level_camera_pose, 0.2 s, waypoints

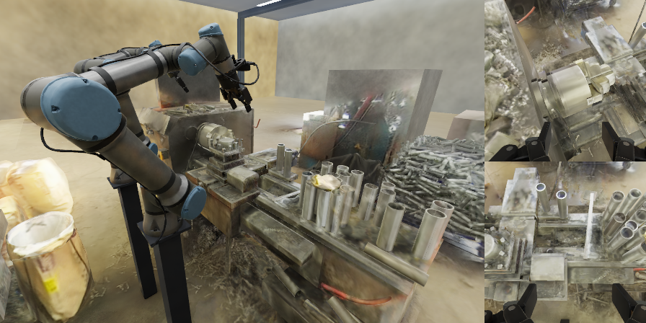R 0 144 946, 37 87 33, 65 1 -76, 88. L -362 111 1536, 52 84 16, 31 0 -95, 64. Camera 1496, 0 37 93, 100 0 0
R500536486537587533565501424088 L409528634552584516531500405064

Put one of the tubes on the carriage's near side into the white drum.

L480549641550586514527500404064
